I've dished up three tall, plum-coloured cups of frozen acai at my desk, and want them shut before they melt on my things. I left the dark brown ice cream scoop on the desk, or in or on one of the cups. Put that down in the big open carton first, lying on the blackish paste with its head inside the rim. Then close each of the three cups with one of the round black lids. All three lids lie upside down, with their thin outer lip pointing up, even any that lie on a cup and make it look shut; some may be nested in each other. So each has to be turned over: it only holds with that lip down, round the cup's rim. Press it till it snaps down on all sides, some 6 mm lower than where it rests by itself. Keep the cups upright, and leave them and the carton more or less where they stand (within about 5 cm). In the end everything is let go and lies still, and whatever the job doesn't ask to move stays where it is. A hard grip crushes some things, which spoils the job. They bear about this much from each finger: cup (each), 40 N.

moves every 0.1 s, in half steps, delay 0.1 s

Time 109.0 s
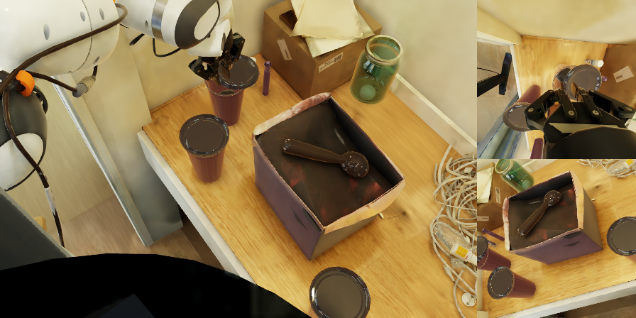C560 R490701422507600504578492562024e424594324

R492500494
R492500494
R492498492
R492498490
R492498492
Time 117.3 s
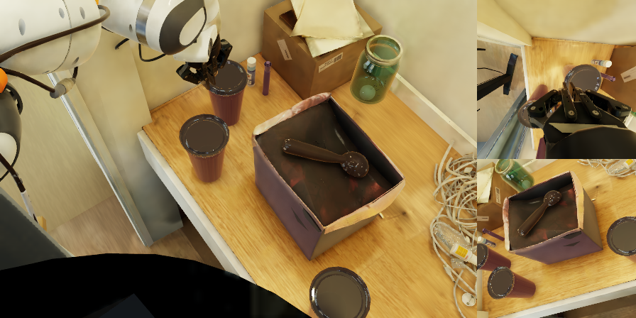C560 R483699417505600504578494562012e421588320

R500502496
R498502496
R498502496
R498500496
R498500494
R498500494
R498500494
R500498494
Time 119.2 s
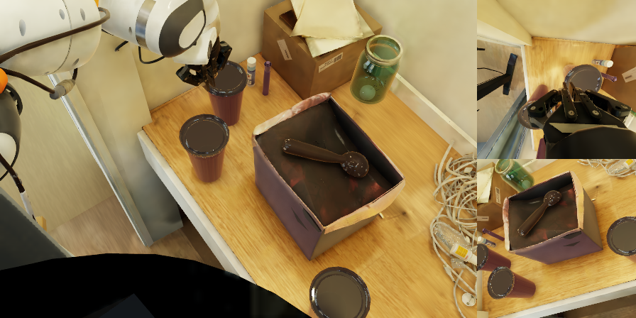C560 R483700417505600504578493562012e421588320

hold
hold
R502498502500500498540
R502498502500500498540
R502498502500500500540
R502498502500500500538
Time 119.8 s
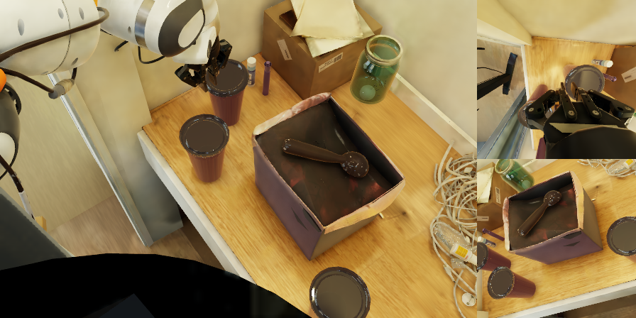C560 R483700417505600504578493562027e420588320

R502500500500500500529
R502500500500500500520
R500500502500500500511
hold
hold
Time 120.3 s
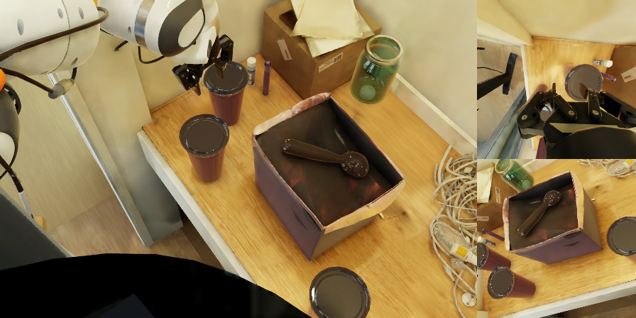C560 R483700417506600504578493562060e420588320

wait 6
R508500506
R515502511
R519504515
R521508517
R519516515
R517522513
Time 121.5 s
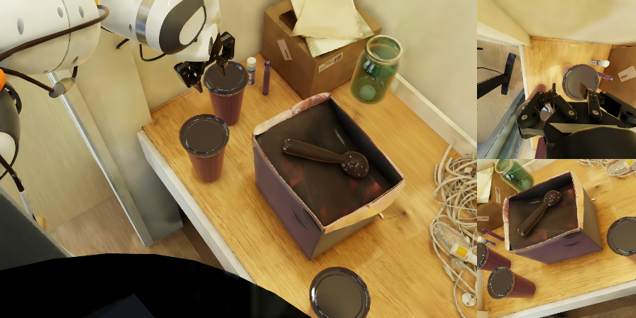C560 R484699418506600505578492562060e420588320

R513526511
R510528509
R508530508
R508530506
R508524508
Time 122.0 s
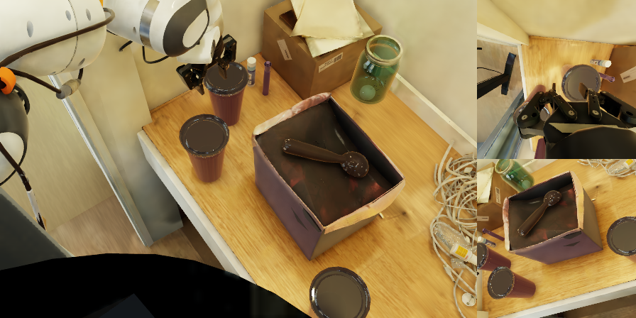C560 R485701418506600504578493562060e422590321

R508524508
R506526508
R506526508
R506526508
R506524508
R506524508
R506524508
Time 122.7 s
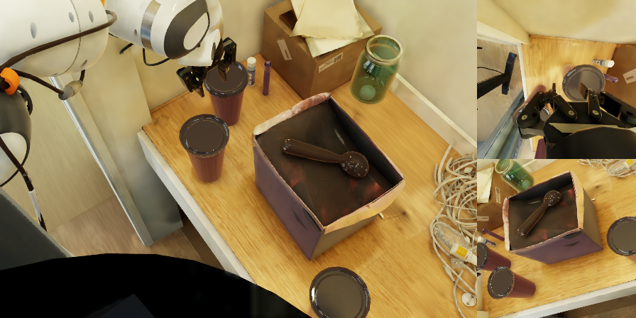C560 R485703418506600504578493562060e422591321

R506522506
R506516506
R504516506
R504516506
R502484502500500500472
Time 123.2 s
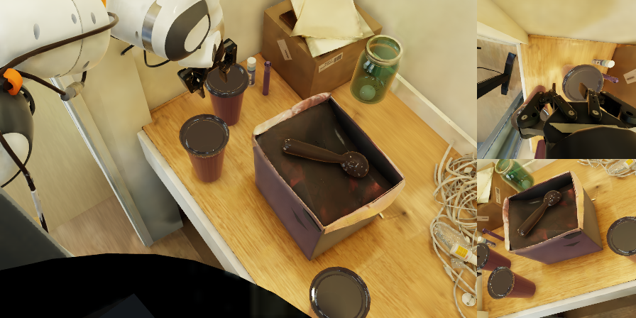C560 R485704418506600504578493562060e422591322

R500452498500498500472
R498446464498476500475
R494444428496452502484
R492452388494430504494
R487462362494418504500
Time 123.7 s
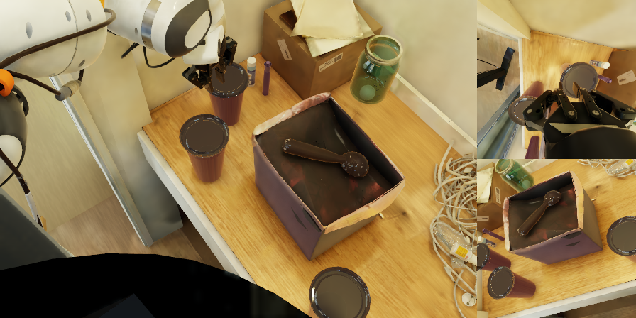C560 R487699415507600505568492572031e421588319

R480468349494412506500
R473472351496410506500
R469472355498410506500
R467472361502408504500
R469474367504410504500
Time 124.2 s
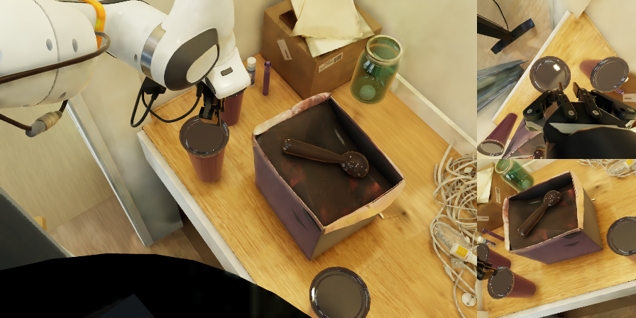C560 R489697390502600501520498598031e419579306

R472476373504414504500
R473494407504438502500
R475510443504462502500
R475518475506480500500
R478518495506490502500
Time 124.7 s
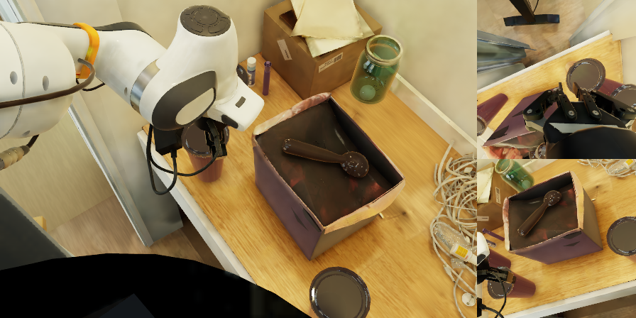C560 R487698372500600501478499598031e415573297

R484514501506494502500
R490512502506496500500
R494508504506496500500
R496504504
R496500504
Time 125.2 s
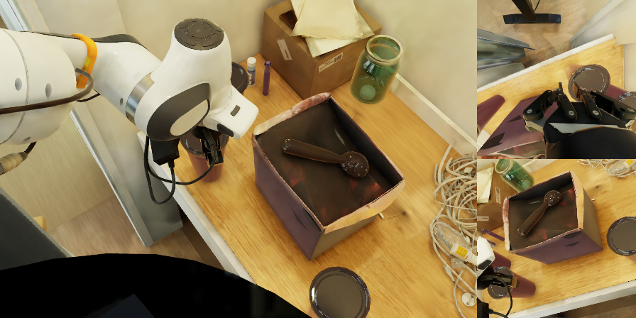C560 R485701371500600502476498597031e415574297

R496500504
R496500504
R496500502
R494500502
R494500500
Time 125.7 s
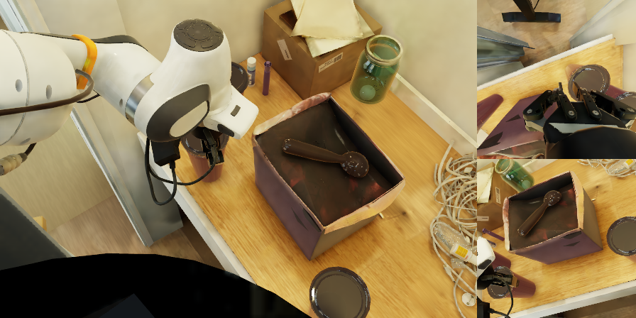C560 R485701371500600503474497597031e415574296

R494498500
R494498500
R496498498
R496498498
R498498496
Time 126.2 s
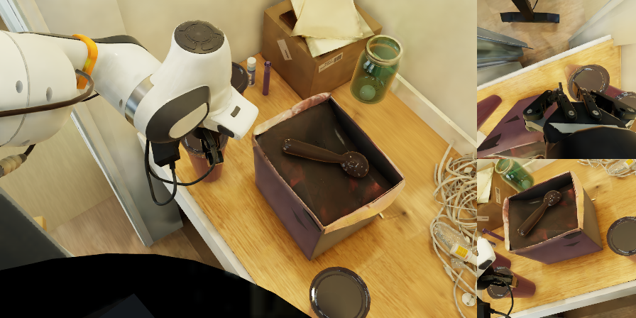C560 R485701372499600504474496597031e415573296

R498498496
R500498496
R500498496
R500498496498502500468
R500498496498502500468
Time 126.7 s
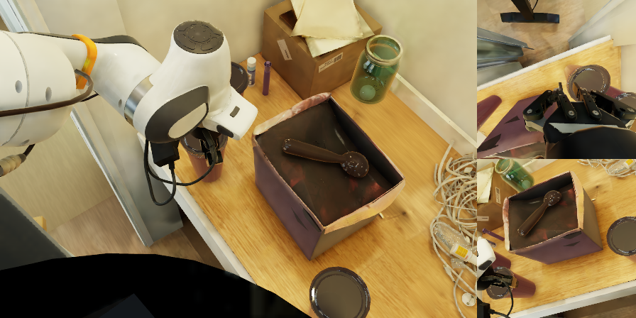C560 R485701372499600504474496597030e415573296

R500498498498502500472
R500500498498502500481
R500500498498502500491
hold
hold
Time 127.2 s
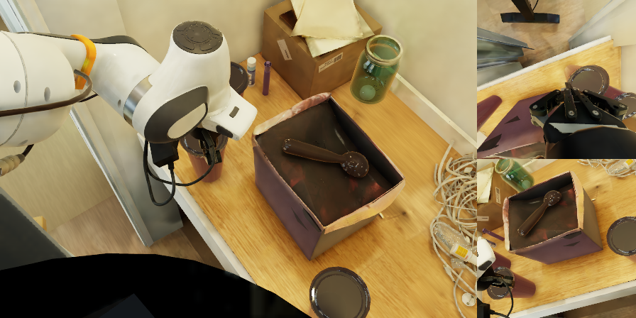C560 R485701371499600504474496597002e415573296

hold
hold
hold
hold
hold
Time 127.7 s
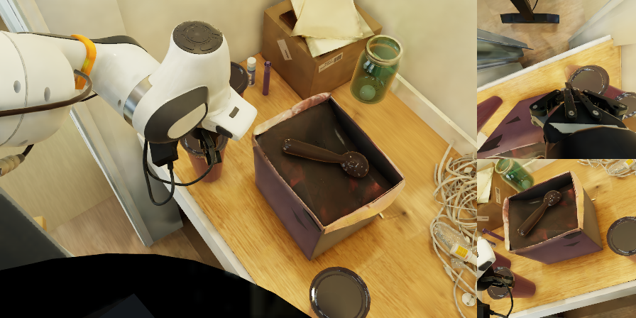C560 R485701371499600504475496597002e414573296

R502482500
R502468500
R507464490
R513466479
R515478473
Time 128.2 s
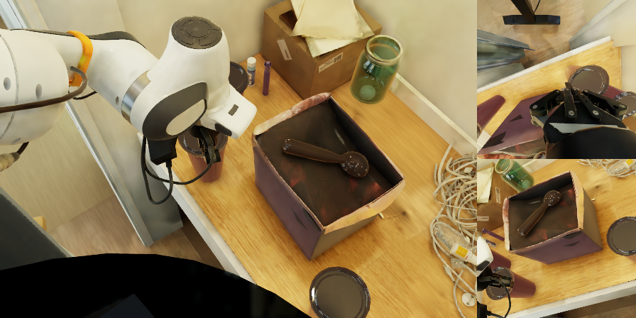C560 R484699370499600502475498597002e413572295

R513488471
R509496474
R503504480504496502498
R501510488504494502498
R500508496504496502498
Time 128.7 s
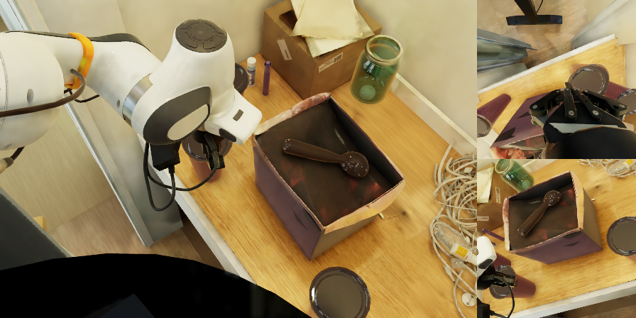C560 R486697365500600501477499597002e412572294

R500510500506496500498
R502514504506496500498
R504514506506496500498
R506512508506496500498
R508510510508496498498
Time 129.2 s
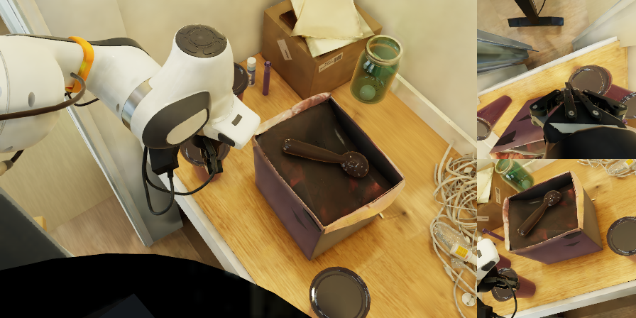C560 R485699364499600500476499597002e412572294

R510508509508496498498
R510508509508496498498
R510506509508496498498
R508506508506498500498
R504506508
R502504508
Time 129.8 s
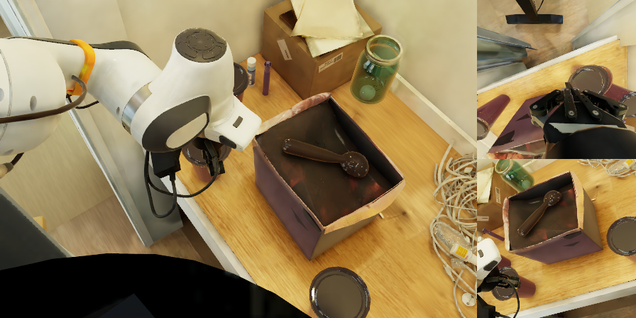C560 R486699364500600502475498597002e412572294

R500502506
R498500506
R500498504
hold
hold
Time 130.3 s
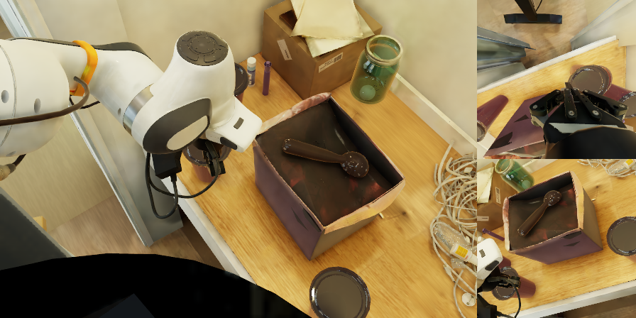C560 R486700365499600503475497597002e413572294

hold
R502498502500500500540
R502498502500500500540
R500498502500500500540
R500500500500500500534
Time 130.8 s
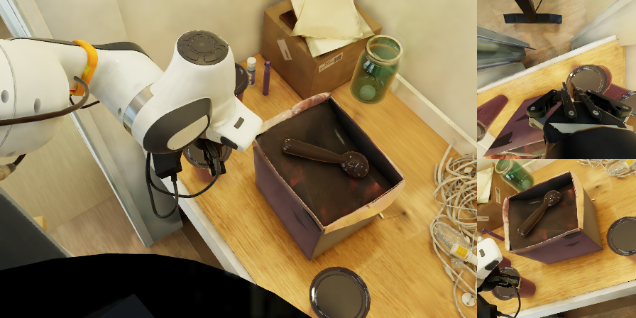C560 R486700365499600504475496597018e413572294

R500500500500500500525
R500500500500500500516
R500500500500500500507
hold
hold
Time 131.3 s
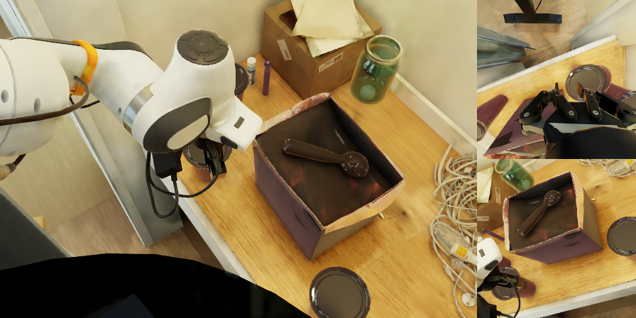C560 R487700365499600504475496597048e413572294

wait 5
R500500498514500505500
R500498498530500509500
R502498494541498510500
R501498484542498508500
R495502482542500508500
R491502486542500506500
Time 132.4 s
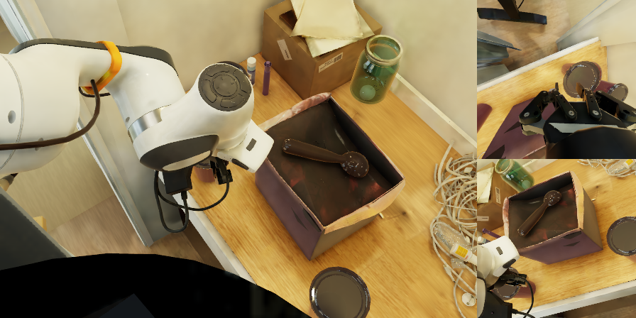C560 R488700367492596526477473593048e414572291

R487506489542500506500
R488510491542498506500
R488514491542498508500
R488518495545498510500
R488518497537498510500
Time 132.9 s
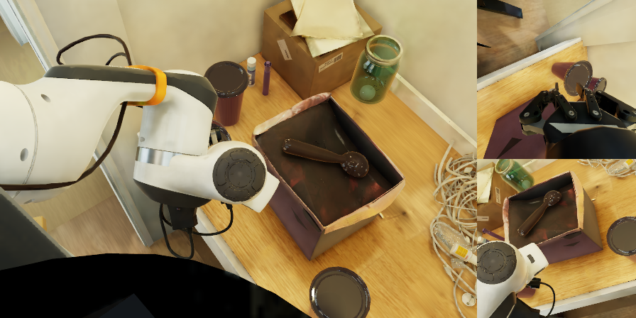C560 R488701366487583554480445581048e417572287

R488514497530496509500
R486508505518496505500
R487500511510496504500
R483496527506496504500
R482492539
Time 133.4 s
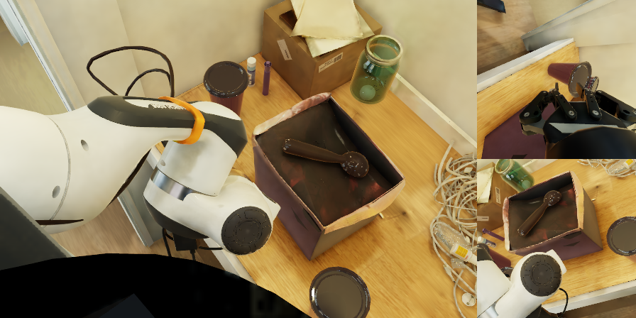C560 R487704366484574566482432571048e422574285

R482494543
R484496545
R488498531
R493498518
R497482512
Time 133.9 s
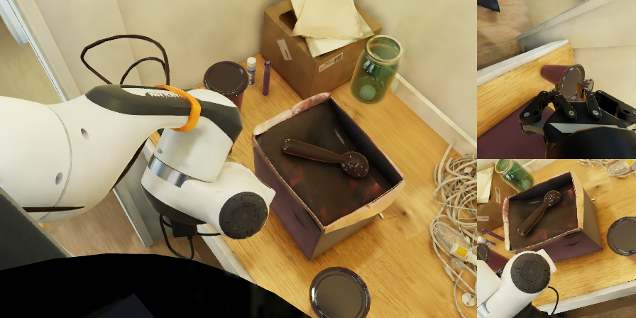C560 R485702372482572567480430569048e422575286

R498466510
R495452516496504502500
R489442519492502500500
R481440525478502497500
R475444527466500496500
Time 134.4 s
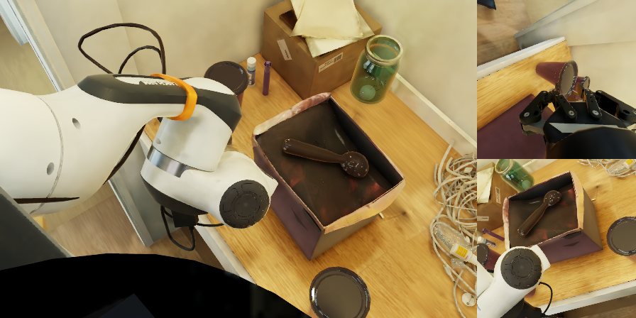C560 R486697376484572567481431569048e420574287

R473456527456500492500
R477468527451502488500
R483480523451502486500
R487488519451504486500
R493494516453504486500
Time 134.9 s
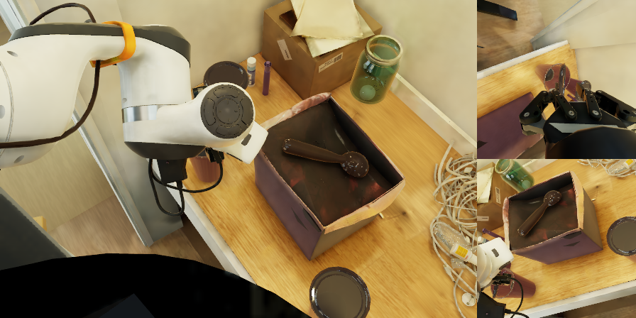C560 R482691383486587547476451584048e413571291

R499496516453506484500
R499502520451506484500
R497508524449504486500
R497516526453504488500
R501520526457504490500
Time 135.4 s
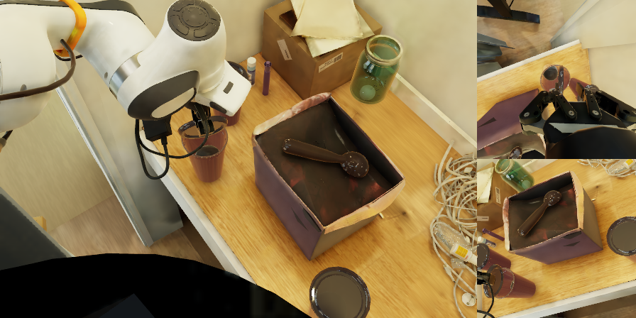C560 R479690388495598520473479594048e412572296

R507524520468504494500
R509526516478504495500
R510522509486504497500
R510518505488504497500
R508510502490504496500
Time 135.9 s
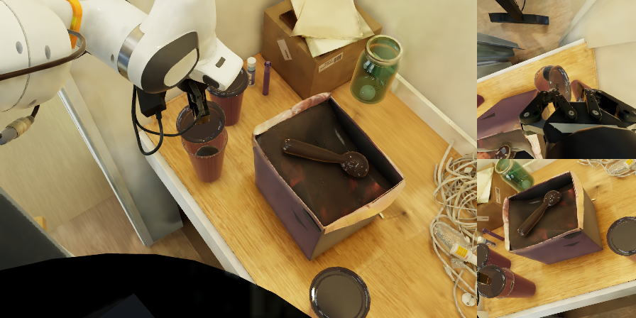C560 R478694394498600508473492596048e416576301

R506506502490504496500
R504504502490502496500
R502504502492502496500
R502504504492502496500
R502504504492502496500
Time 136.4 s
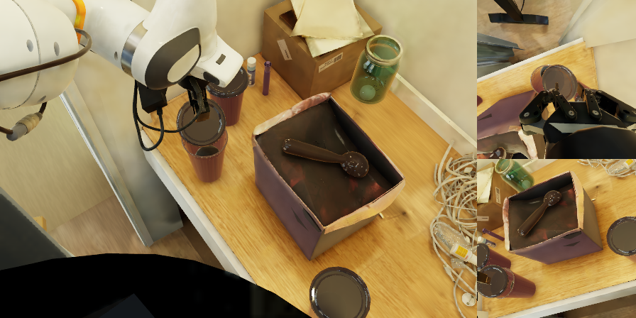C560 R478695396498600507474492596048e418577303

R502504506492502496500
R502502508490502496500
R500502508490502496500
R502502504490504496500
R504504498492504496500
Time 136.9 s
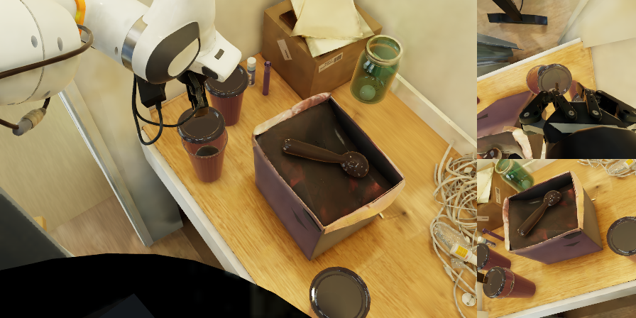C560 R477694399497600507473493596048e418578304

R506504492492502496500
R507504490492502496500
R507502490492502496500
R507502490492502496500
R506502492492502496500
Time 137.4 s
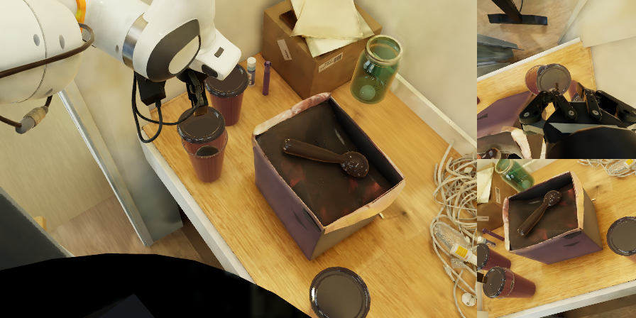C560 R477695399498600506474494596048e419579305

R502502496496502496500
hold
hold
hold
hold
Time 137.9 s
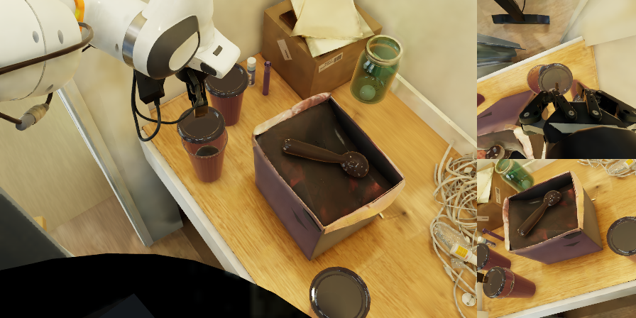C560 R478695399499600503475497597048e419579306

hold
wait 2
R505500474502500502477
R512502449506500502477
R516502427508498502480
R514500417510498504490
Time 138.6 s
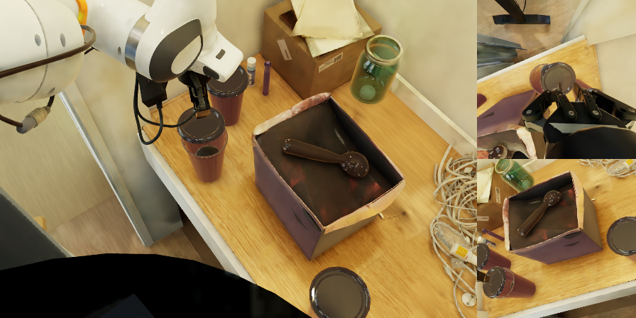C560 R480696396499600503476497597030e419578305

R503494432510498502500
R497490442512498501500
R492490452512498501500
R490492456512498501500
R490492464510498500500
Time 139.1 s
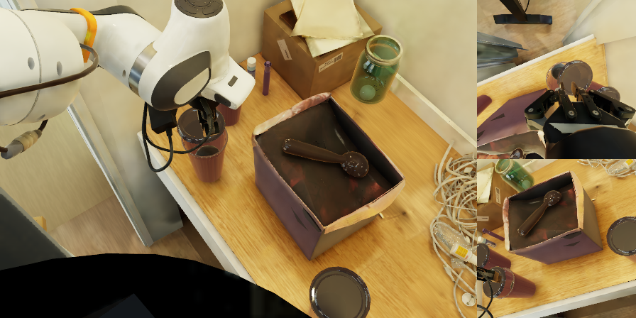C560 R483697385497600506476493597025e417576300

R491498474508496500500
R489502483508496500500
R490508491508498500500
R490510493508498500500
R492508494506498500500
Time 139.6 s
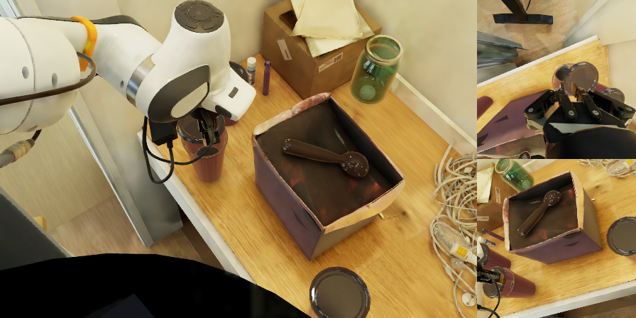C560 R483698381497600507476492597025e417575298

R492508496506498500500
R494512498506498500500
R496510498506498500500
R496508498506498500500
R498506500506498500500
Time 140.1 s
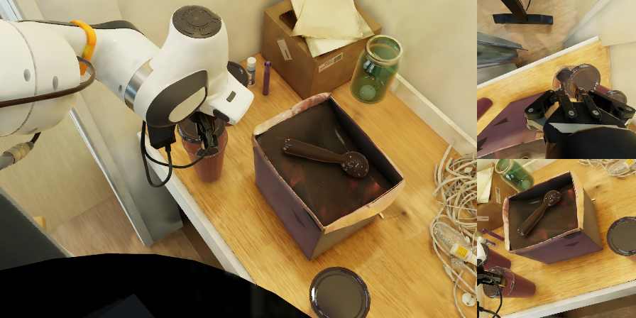C560 R482700381497600507475492597025e417575298

R500504500506498500500
R500504500506498500500
R500504500506498500500
R498504500506498500500
hold
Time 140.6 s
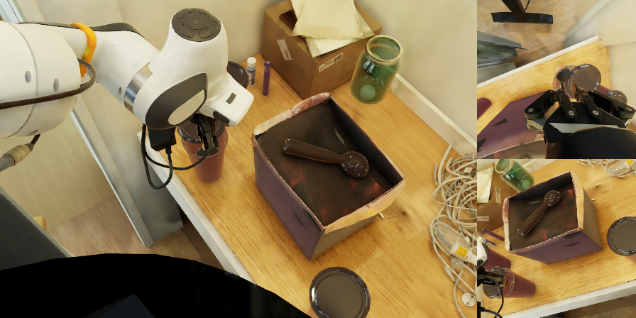C560 R483701381498600508475491596025e417575298

hold
R496496500
R496494502
R496494500
R498496500
